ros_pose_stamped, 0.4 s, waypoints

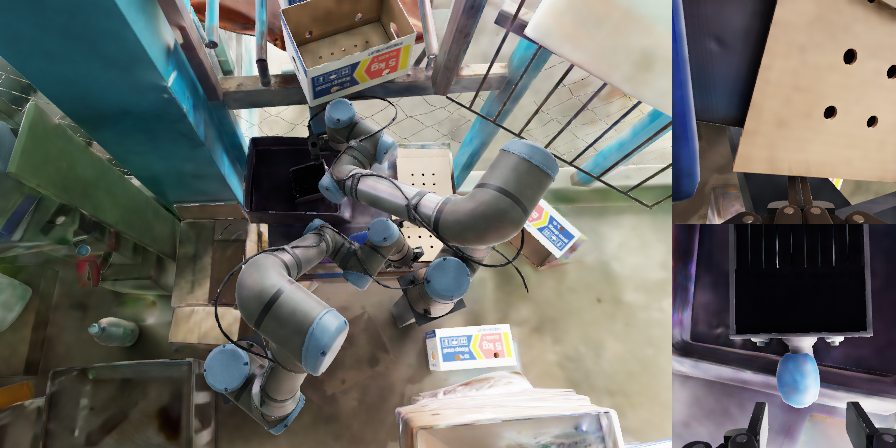R 455 -183 720, 0 0 -100, 99 -17 0, 55. L 105 -279 614, -19 -33 -92, -2 -94 34, 0. Camera -101 50 2031, 28 -11 -95, -36 -93 0
right_pose: {position: {x: 0.4549, y: -0.1833, z: 0.7199}, orientation: {x: -0.764, y: -0.645, z: 0.001, w: 0.001}}
right_gripper: {position: 0.0550}
left_pose: {position: {x: 0.1054, y: -0.2794, z: 0.6139}, orientation: {x: 0.981, y: -0.026, z: -0.094, w: 0.170}}
left_gripper: {position: 0.0000}

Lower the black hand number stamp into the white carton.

right_pose: {position: {x: 0.4549, y: -0.1834, z: 0.7198}, orientation: {x: -0.764, y: -0.645, z: 0.001, w: 0.002}}
left_pose: {position: {x: 0.1010, y: -0.3030, z: 0.6138}, orientation: {x: 0.979, y: -0.058, z: -0.098, w: 0.167}}
left_gripper: {position: 0.0003}
